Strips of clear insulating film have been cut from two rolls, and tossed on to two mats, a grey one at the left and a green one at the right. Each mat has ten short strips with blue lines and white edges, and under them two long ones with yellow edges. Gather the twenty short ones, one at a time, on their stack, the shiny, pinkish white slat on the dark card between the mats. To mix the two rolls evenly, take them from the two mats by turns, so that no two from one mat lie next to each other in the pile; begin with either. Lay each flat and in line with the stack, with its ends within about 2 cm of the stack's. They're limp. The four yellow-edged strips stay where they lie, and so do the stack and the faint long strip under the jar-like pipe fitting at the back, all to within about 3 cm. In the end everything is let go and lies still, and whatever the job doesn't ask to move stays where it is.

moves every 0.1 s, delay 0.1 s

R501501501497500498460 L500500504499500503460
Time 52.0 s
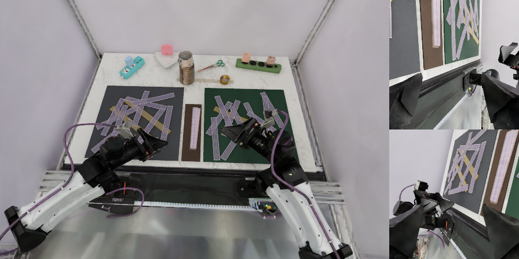C561 R528669341435514574543588522085 L468691336569534564548412496086

R502502502494500496460 L499501508497501506460
R507508506486501491470 L498500519494503515470
R510509507481501487500 L498491530493505521500
R514516508473500481500 L500481543490511529500
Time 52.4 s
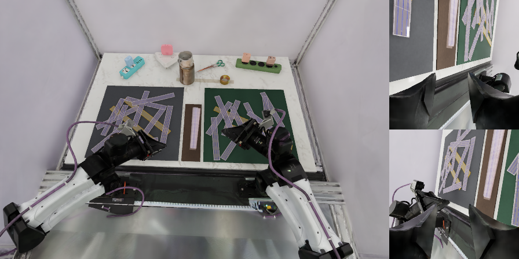C561 R531674344439529574549587507045 L466696340560552561561421507045

R515528508466499476500 L501482550487516535500
R518540507459500471500 L499491554483521540500
R521546507456501469500 L494501553479524543500
R526548507457503466500 L489515547475525542500
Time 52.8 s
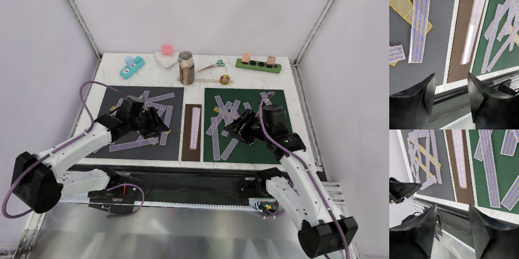C561 R534685349451569553568568473045 L468694360542581540586451510045

R529546508459505464500 L483525544473525543500
R529544506463505465500 L478533533473522538500
R527538505467505467500 L475532524475520534500
R524529503475504472500 L475520511481515525500
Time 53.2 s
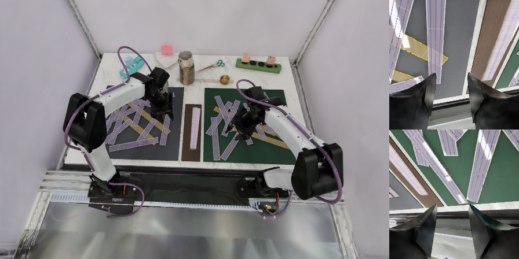C561 R541701353480597516581525448045 L469706377514598511599486498045

R521520502481504477500 L478506505486511518500
R515507499489503484500 L482495498492506511500
R511498498494503490500 L485490497495503507500
R507494497498502494500 L488490497497501505500
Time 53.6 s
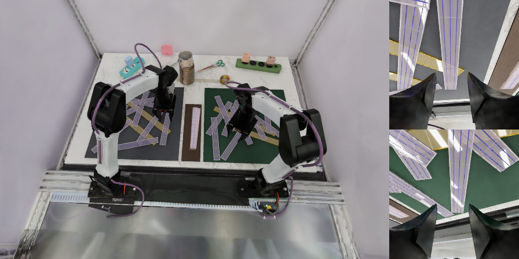C561 R545709354496600500582503443045 L466710378502600500599498490045

R505493497499501496500 L490490498498501503500
R504493498499500496500 L492491500
R504493498499500497500 L493492501
R503493498499500497500 L494493501
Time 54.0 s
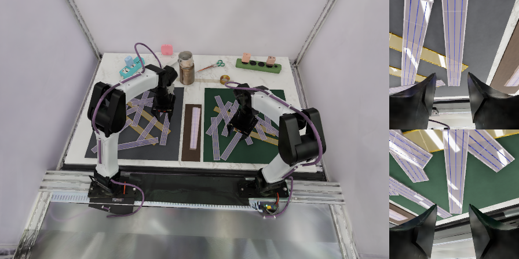C561 R545708354498600500582502443045 L464709378500600498599499489045

R503493498 L496495501
R502495498 L498498499
R501497499
hold
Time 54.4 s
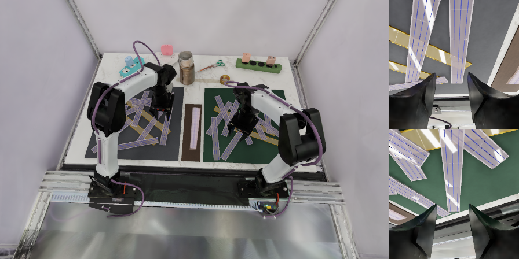C561 R546707353500600499582499443045 L463707378499600498599501489045

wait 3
L502504501
L503508501
L505516502
L508523502
L509529501
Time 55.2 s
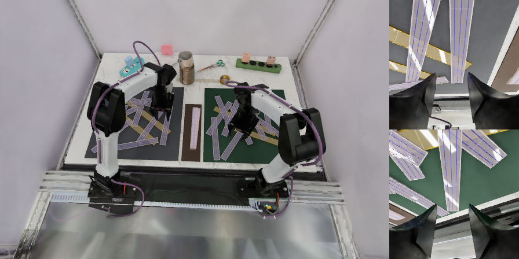C561 R546707353500600498582499443045 L463708379500600498599500489045

L509532499
L507529497
L506524497
L506519497
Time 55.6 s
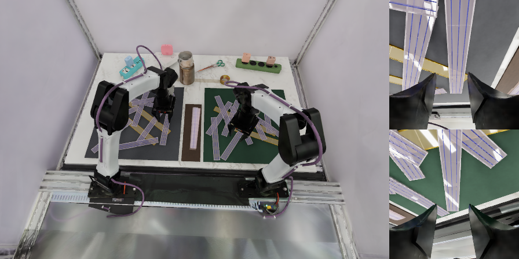C561 R546707353500600498582499443045 L464715380499600498599500489045

L504516496
L504515495
L503515494
L503515494
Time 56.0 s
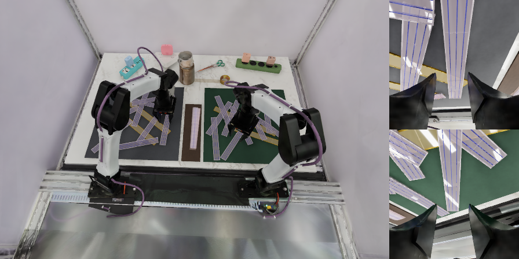C561 R546707353500600498582499443045 L465716380500600499599500489045

L503515493
L502514493
L502513493
L503512493
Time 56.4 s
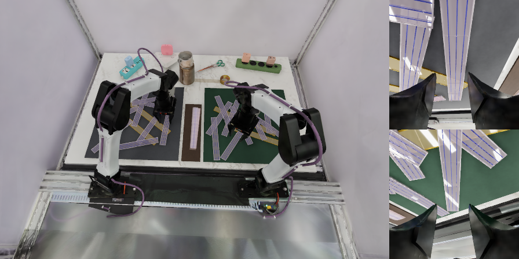C561 R546707353500600498582499443045 L465717380500600499599500489045

L503512493
L502512493
L502511493
L502510494
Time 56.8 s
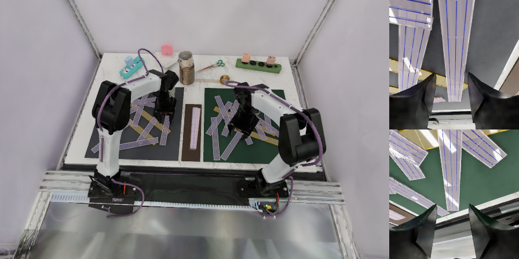C561 R546707353500600499582499443045 L465719379500600498599500489045

L502506497
L501505497
L501505498
L501504498
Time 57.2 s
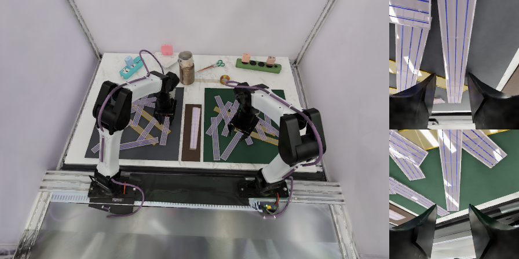C561 R546707353500600499582499443045 L465719379498600499599501489045

L501504497499500500474
L501504497499500500474
L503504497499501499481
L505504498499501498492
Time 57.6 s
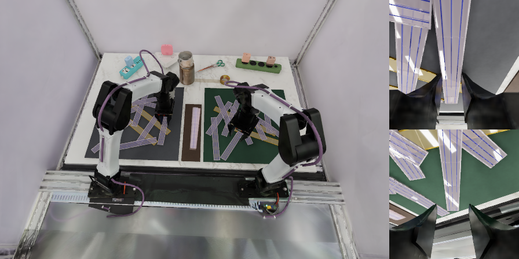C561 R546707353500600499582499443045 L464719379497600499599503489027

L505504498499501498492
L505504498499501498493
L504504498
L505504498
L505499498
L505494498
L505480498
L505465498
L506449498
L507436499
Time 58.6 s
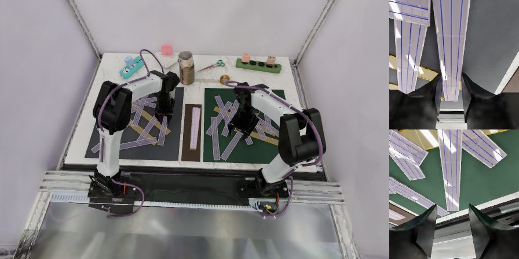C561 R546707353500600499582499443045 L465716379496600499599504488027

L514441493500499497490
L521448486499499497490
L534463475499498498490
L546473470499497498490
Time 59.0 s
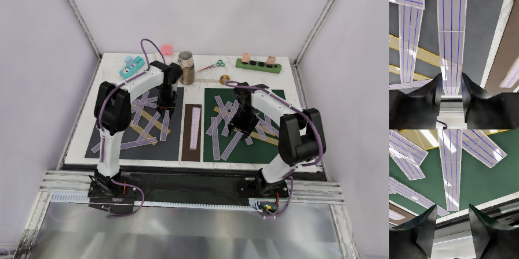C561 R546707353500600499582499443045 L470705378496600499599503488027

L546480473499496497490
L540484479499495497490
L524488489499494498490
L511490496499494499490
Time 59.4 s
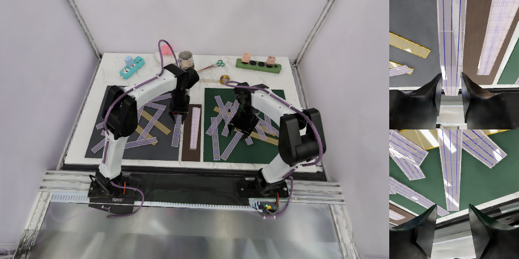C561 R546707353500600499582499443045 L484703370498600500599502488027

L503489499499496499490
L502488500
L501487500
L501488500
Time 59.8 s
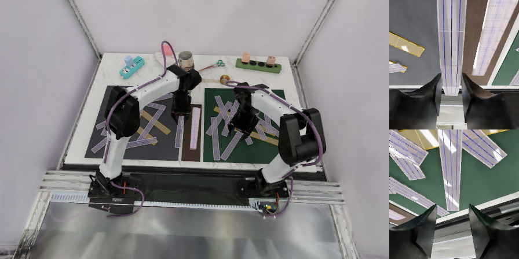C561 R546707353500600499582499443045 L485704370497600499600503492027

L501488500
L501489500
L501492499
L500495499
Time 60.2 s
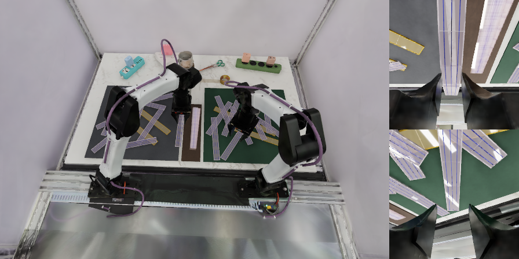C561 R546707353500600499582499443045 L485701370498600499600502492027

L500497499
L500497501
L500498501
L500498502
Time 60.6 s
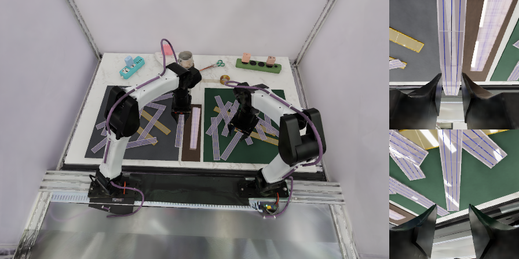C561 R546707353500600499582499443045 L485701370498600498600502492027

L500498502
L500498502
L500499501
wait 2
R500504500 L504499503
R500508501 L508499504
R501517502 L521500509501499499490
R501525502 L532506511
R502531500 L537518509497498502490
R504535498497500499500 L537526505495498504490
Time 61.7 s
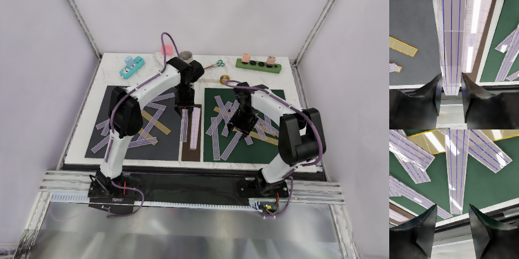C561 R545709355499600502582502443045 L493698377503600504600497494027

R504531497497500499500 L525531497494499505490
R504526497 L515530495495499505490
R503521497 L504531492496499504490
R504519495497499499500 L502532493497499503490
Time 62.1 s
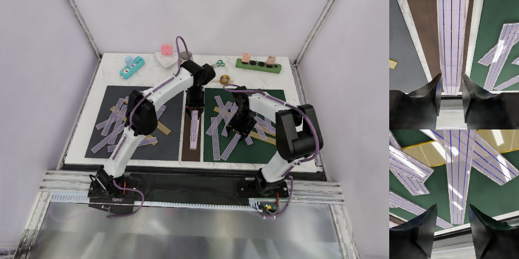C561 R545714356499600502582502443045 L500704377501600501600500494027

R504518493496499498500 L501536495497500503490
R505518491496499498500 L503535497
R505517491495499498500 L505529499
R506517491495500498500 L504529498
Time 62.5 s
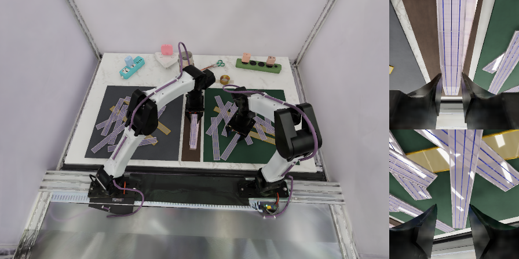C561 R545716357499600503582503443045 L500711376499600499600501494027

R506516491495500498500 L503524497
R506515491496500498500 L503519497
R506514490496500498500 L503516497
R506513490496500498500 L502515496
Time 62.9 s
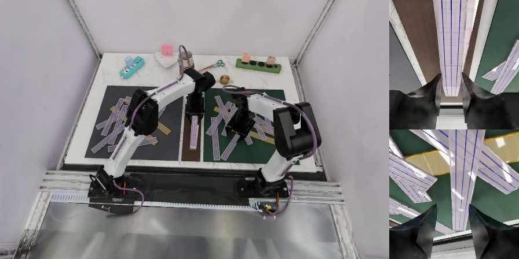C561 R545717357499600503582503443045 L500714377499600499600501495027

R506512490496500498500 L501514495
R505512490496500498500 L501514495
R505511491496499498500 L501514494
R504507495497499499500 L500513495
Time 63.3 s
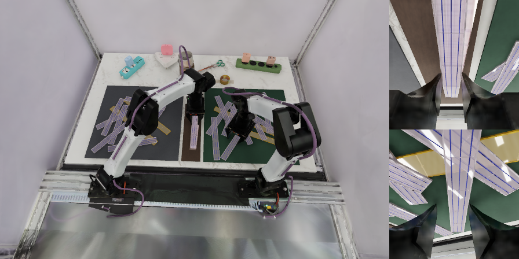C561 R545719355500600500582500443045 L500715377499600500600501495027

R502503499 L499511496
R502502499 L500508497
R502502499 L500505498
R502502499 L500502499
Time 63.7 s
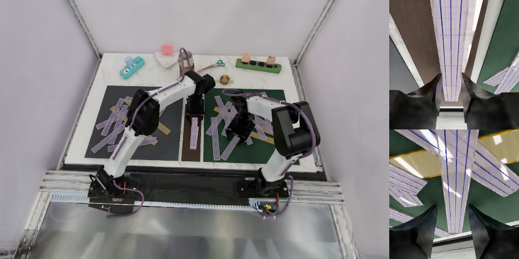C561 R545719354499600499583500444045 L500717376498600498600502494027

R502502499
R502502500
R502502499
R502502499
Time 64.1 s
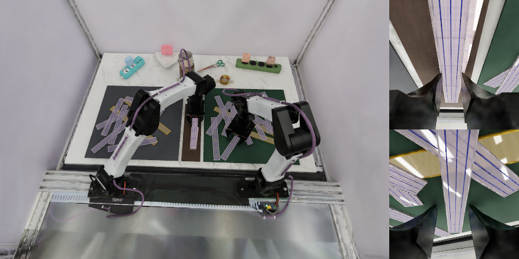C561 R545719354499600499583500444045 L500718376498600498600502494027

R502502499
R502502500500500499474 L501499501501500499518
R502502500500501499474 L500499501501500499518
R500502501500501499480 L500499501501500499515
R499499501500501499492
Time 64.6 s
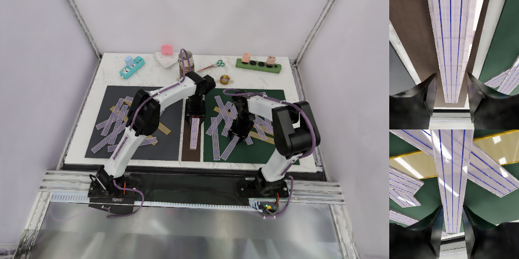C561 R546720354500600498583500444027 L500718376498600498600502494043

R499499501500501499492 L500498500
R499499501500501499492 L500497500
L500496501
L500491501
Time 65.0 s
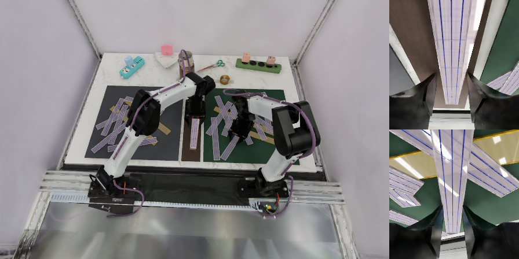C561 R546720354500600498583500444027 L500719375497600498600502494043

R499499501 L501484501
R499494501 L500471501
R499489501 L499458501501501499500
R499474502 L489453497501506499500
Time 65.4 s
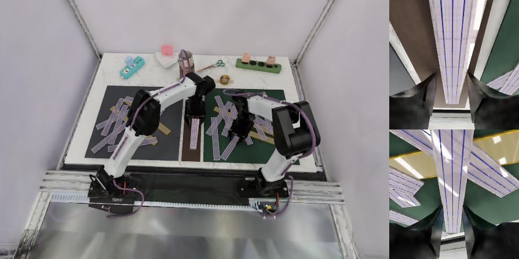C561 R546720354500600498583500444027 L500716376498600498600502494043

R499459503 L477456491501512500500
R498444503 L454470480499522501500
R497435503502500500490 L439478475499530501500
R488440503502495500490 L426484475501539499500
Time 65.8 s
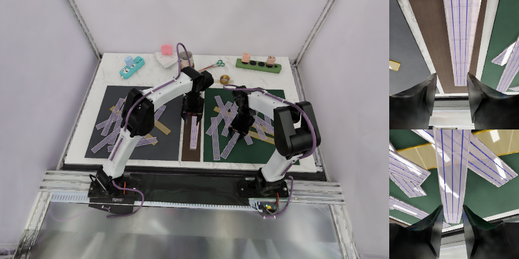C561 R546710356500600498583499444027 L490708369495600495598504480043

R480449503501491500490 L423488482503544496500
R462466507499482499490 L422492484504549495500
R448479512498475499490 L422494484504551495500
R439491518498470498490 L422497483504553495500
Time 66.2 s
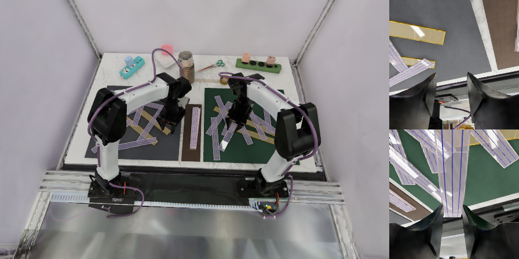C561 R536700361499600500590501456027 L464705359496600495583501444043

R437495521499469499490 L421498483504554496500
R448492518501473499490 L426500485503552497500
R458489515501477500490 L431501486503550497500
R476487506501485500490 L445503491502543498500
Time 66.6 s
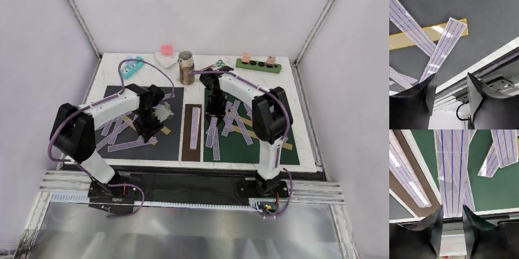C561 R518703368500600498599500484027 L440704350498600497552498415043

R489486502501491499490 L455504493501536499500
R497486497501495499490 L473502498501527500500
R498486497501497499490 L484502501500519500500
R497486498 L493501502500512500500
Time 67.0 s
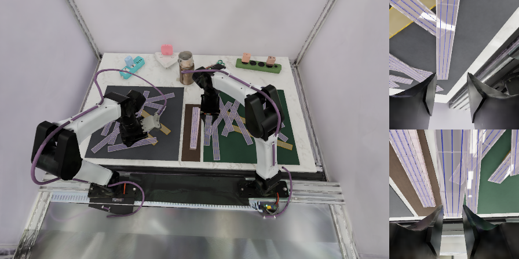C561 R516703369500600498600500490027 L429705347499600498527499404043

R497486499 L496501503500507500500
R496487499 L497501502500504500500
R496487499 L497501501
R496488499 L497500501
